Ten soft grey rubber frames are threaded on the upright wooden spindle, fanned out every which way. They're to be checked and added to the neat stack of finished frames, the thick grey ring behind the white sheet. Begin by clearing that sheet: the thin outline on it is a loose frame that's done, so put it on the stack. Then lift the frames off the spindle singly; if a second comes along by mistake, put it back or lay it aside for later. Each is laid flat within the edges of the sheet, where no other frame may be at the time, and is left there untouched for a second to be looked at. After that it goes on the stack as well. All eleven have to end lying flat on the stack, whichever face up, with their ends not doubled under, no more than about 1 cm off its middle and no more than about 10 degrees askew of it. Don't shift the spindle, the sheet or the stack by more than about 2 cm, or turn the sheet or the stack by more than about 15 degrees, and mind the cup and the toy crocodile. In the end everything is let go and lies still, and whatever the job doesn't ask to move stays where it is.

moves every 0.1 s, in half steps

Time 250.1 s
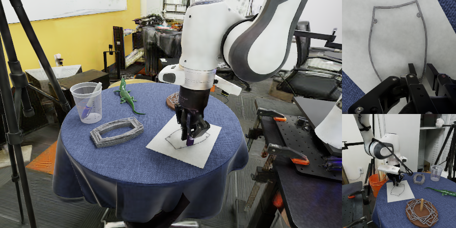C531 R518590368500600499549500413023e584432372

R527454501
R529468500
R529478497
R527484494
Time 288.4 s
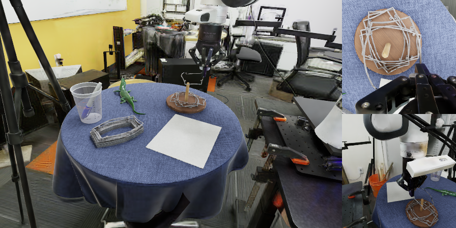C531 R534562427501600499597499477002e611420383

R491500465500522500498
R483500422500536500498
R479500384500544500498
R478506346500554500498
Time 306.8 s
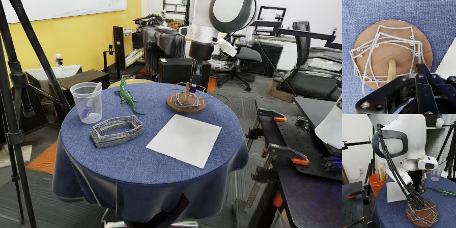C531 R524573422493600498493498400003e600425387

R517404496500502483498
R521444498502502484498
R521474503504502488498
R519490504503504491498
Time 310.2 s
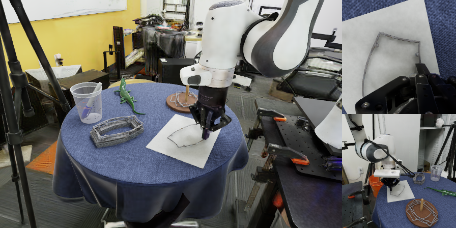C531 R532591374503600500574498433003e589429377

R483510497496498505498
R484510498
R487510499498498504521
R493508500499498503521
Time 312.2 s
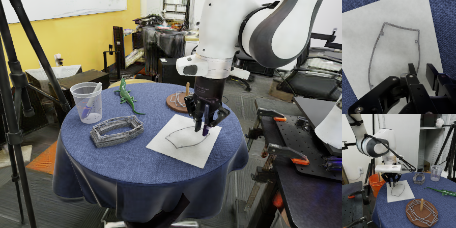C531 R528585372501600500574499432023e593426376

R504500499
hold
hold
hold
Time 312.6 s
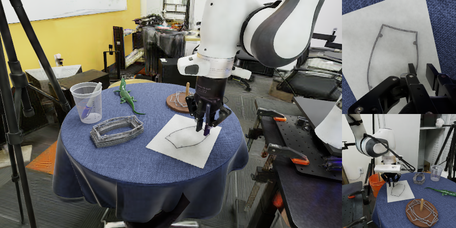C531 R529585372501600500573499432023e593426376

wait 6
R499516498
R501530497498502501500
R501542497
R497550499
R497548502
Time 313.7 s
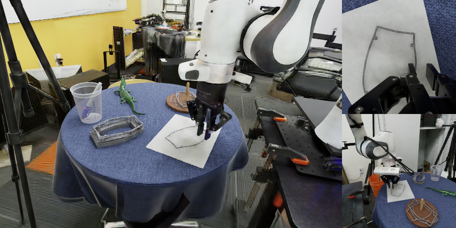C531 R530589372502600499572498431023e590428377

R493542504
R489530505
R486520505
R486512505
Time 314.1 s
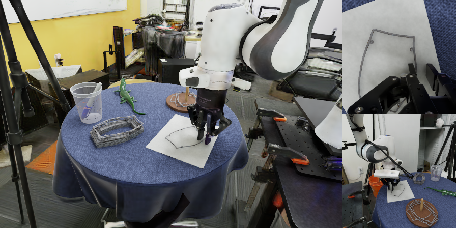C531 R531592372502600498572497430023e587430377

R486508505
R488508503
R491508504
R494508502
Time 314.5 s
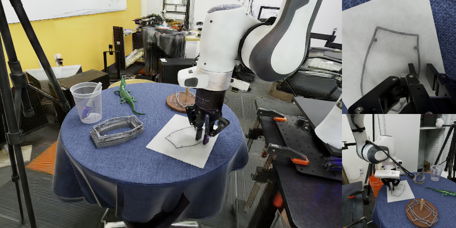C531 R529593372501600499572499431023e586430377

R496504501
R498502501
hold
hold
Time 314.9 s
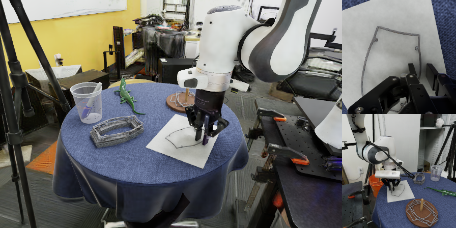C531 R529593372501600499572499431023e585431377

R500500500500502500477
R500502500500502500477
R500502500500500500480
R502502496501500497490
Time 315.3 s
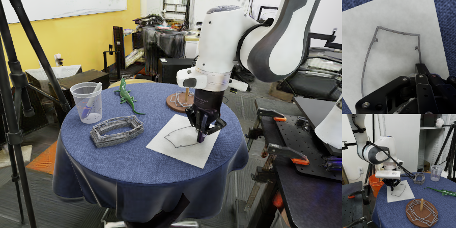C531 R528593373500600499572499431002e585431377

R504484495
R504468495
R502430496
R501392497
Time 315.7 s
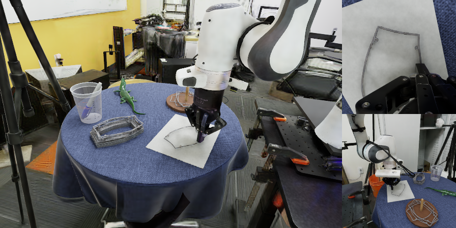C531 R528591371500600499572499431002e587430377

R455376504500500500498
R412376509500496500498
R367410511
R339448505498494497498
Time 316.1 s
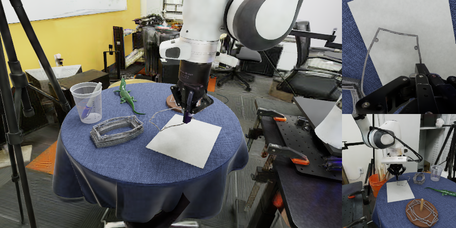C531 R513575372498600501573502431002e594426376

R320480502497494495498
R310504498496492493498
R328520496496492491498
R346528498497492492498
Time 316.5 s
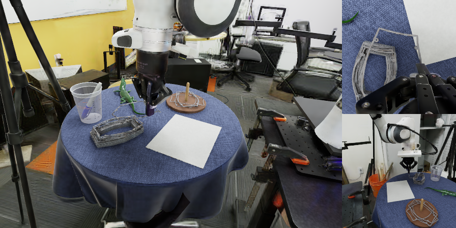C531 R488573372498600500573502432002e582433378

R393530500497492492498
R431528501498494494498
R465524505499494496498
R483518504499494496498
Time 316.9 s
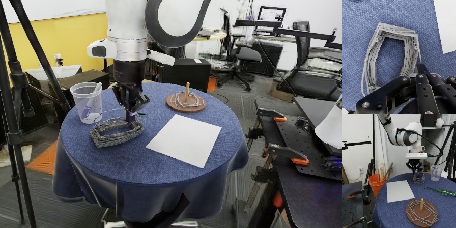C531 R477579371499600499574500433002e572442380

R493512504499494496498
R498510504501494497498
R498510504
R498510504
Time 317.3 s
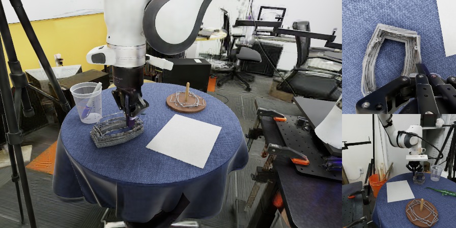C531 R477582372501600499574499433002e570444380

R495510503
R492510503
R492508503
R492508503
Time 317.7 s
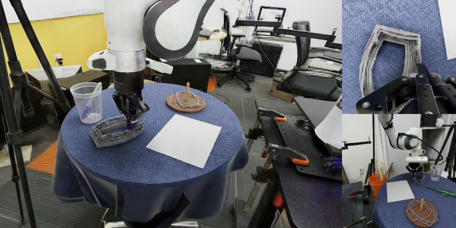C531 R477585372501600500575499433002e569445380

R492502503
R491498501
R491494501
R491492501
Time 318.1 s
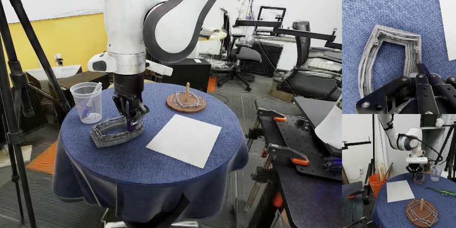C531 R477586372501600500575499434002e569446380

R492492503
R492492503
R494494502
R497494502
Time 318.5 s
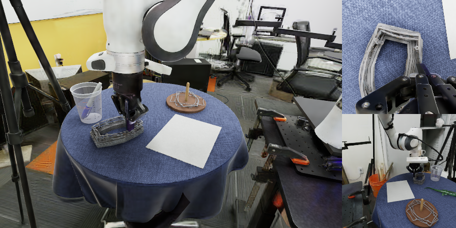C531 R476585372501600500575499434002e569446380

hold
hold
hold
hold
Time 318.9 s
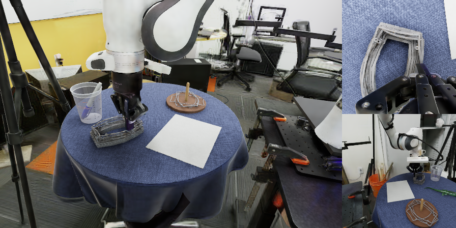C531 R476585372500600500576500435002e569446380

hold
hold
R502498499499502498514
R503498501499502498512
R503498501499502498510
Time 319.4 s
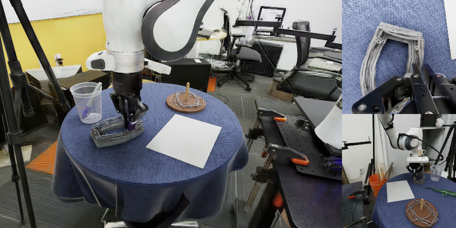C531 R476585372500600500576500435014e569446380

R503498498
R503484498
R503470498
R511440512499496498500
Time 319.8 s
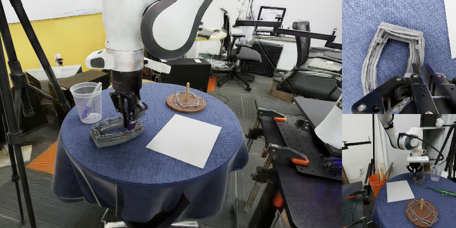C531 R476584372500600500576500435014e570445380

R521414524499492498500
R547404565497484499500
R572404599496476498500
R597422628494468499500
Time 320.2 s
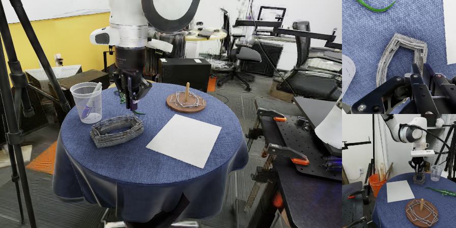C531 R478571383499600499581500441014e577439383

R610438640494464499500
R617454640494458499500
R618466635494454499500
R615478630493452500500
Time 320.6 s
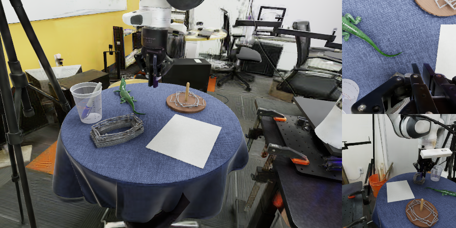C531 R492565408500600497591499460014e588432390

R610486631493452500500
R600492618493452500500
R589496606493454500500
R569496574493456500500
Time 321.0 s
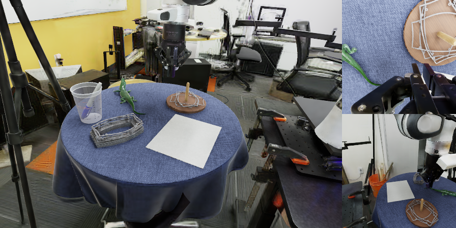C531 R506564429500600494598499482014e595430395

R551496547493458500500
R535496522494464502500
R524496508494470502500
R516494499496480501500
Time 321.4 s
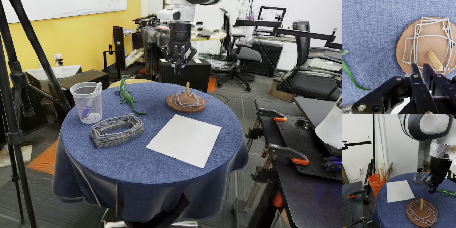C531 R511564436501600493600499500014e597430398

R512496492497488499500
R509494489497494499500
R509494489
R510496490
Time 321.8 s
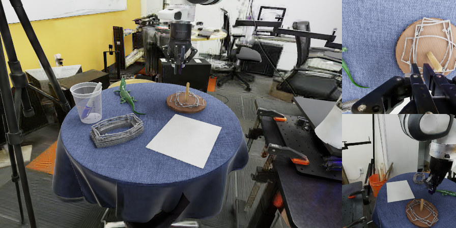C531 R511564436501600492600499503014e597430398

R512496492
R510496493
R508496494
R507496496
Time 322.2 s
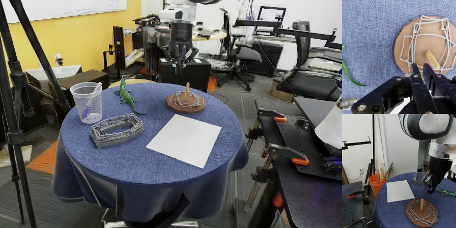C531 R512564435501600491600499504014e598429398

R503498498
hold
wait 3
R498522508
R498542516
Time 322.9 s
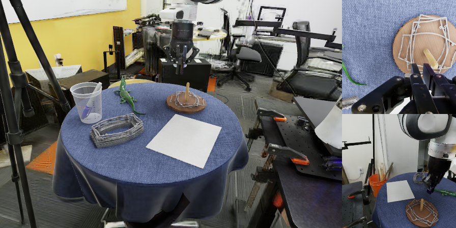C531 R513564435502600491600499504014e598429398

R496578522
R491612530
R489622527
R487618523
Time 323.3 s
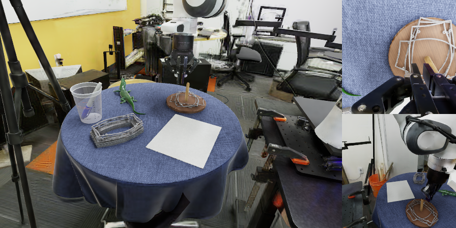C531 R514576436502599489600499502014e594433403

R484596518
R480574516506498501500
R478554517507498500500
R478544517507498500500
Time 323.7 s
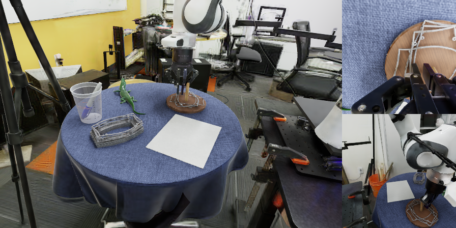C531 R515585436502599488600499503014e590438408

R479532519508498502500
R479526519508498502500
R481520518508498502500
R482518517507498500500
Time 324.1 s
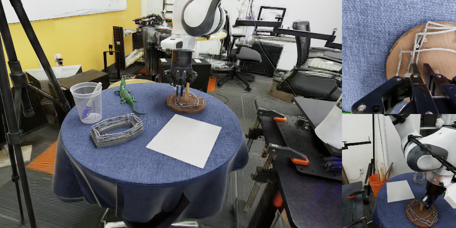C531 R514587436501599488600499503014e589439409

R482518517507498500500
R484518516507498500500
R485518513507500500500
R490514510
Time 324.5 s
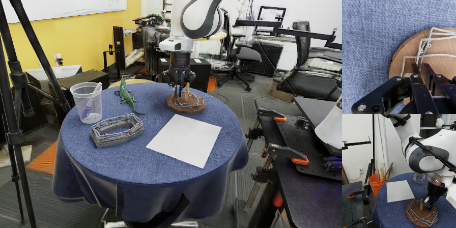C531 R513588437501600490600499504014e588440409

R493508504
hold
R501496502
R503496501
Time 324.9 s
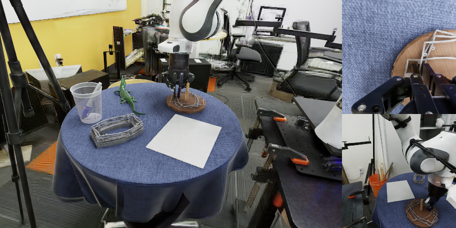C531 R512589438501600491600499504014e587442409

R503496501
R504496499
R503496498
R503496498
R503496498
R503496498
R503496498
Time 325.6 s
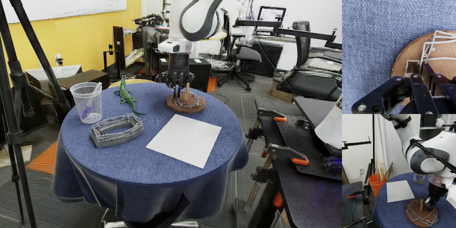C531 R512589438501600491600499504014e587442409

R503496498500500500486
R503496501500500500486
R503498498500500500490
R503498498
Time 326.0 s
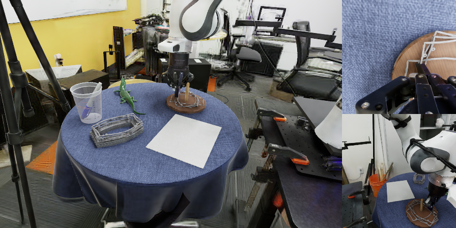C531 R512589438501600492600499504003e587441409

R505484497
R505470497
R505438497
R505410494
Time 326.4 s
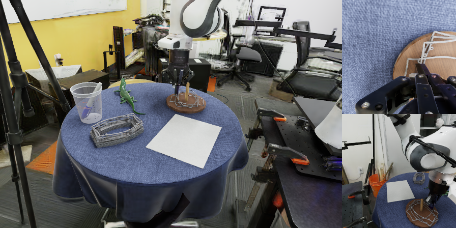C531 R511586439500600493600500504003e588440408

R506382491503500498498
R509366489506502498498
R513388487509502499498
R514416485509502499498
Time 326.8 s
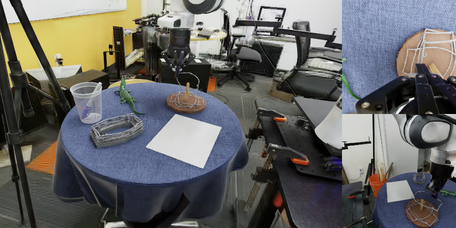C531 R510567440500600498600501504003e595431400

R516456484505500497498
R514484485
R509500489
R507504493
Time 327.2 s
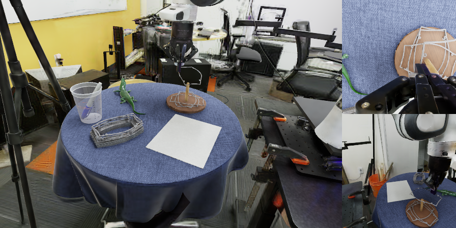C531 R512563439500600501600500504003e598428396

R504504495
R502502496
hold
R496500498
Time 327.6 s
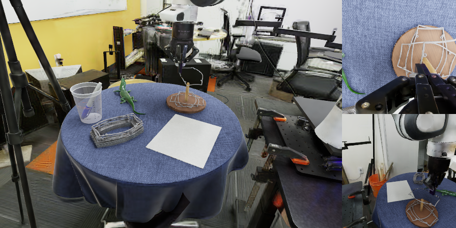C531 R513564438501600500600499504003e598428396

R494500499
R496500501
R494500502
R495500503
R495500503
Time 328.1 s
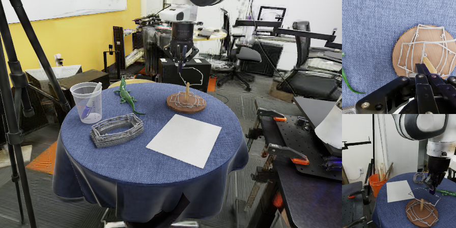C531 R513563438501600500600499504003e598428396

R497500502
hold
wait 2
R501504480500518500498
R505502461500534500498
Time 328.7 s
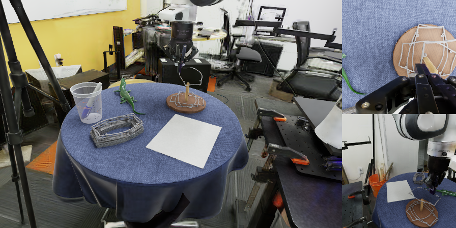C531 R512563437502600500600498499003e598428396

R512500414500556500498
R523500373501572502498
R534508339502588503498
R540516323503596505498
